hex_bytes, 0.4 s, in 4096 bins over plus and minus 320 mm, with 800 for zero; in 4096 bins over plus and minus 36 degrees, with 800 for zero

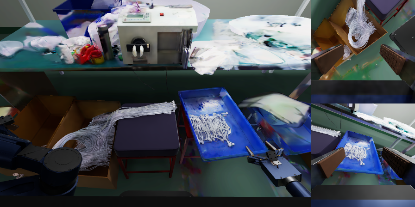R 450 614 319, 0 38 92, 95 -30 12, 75. L -525 505 305, 0 95 30, 74 20 -64, 75. Base. Camera 651, 0 73 68, 100 0 0

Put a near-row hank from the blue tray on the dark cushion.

800800800800800800000800800800800800800017880814800
